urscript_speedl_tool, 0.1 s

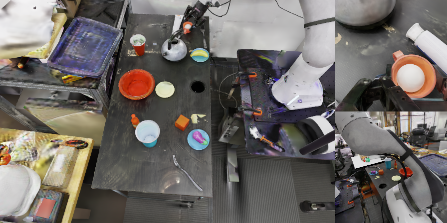R 104 910 1003, -57 70 -42, -58 1 81, 59. Camera 943, -1 90 45, 100 1 0

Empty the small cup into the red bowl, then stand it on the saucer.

speedl(in_tool([0.010, -0.009, -0.010, 0.05, 0.00, -0.01]), a=5)
rq_move(199)
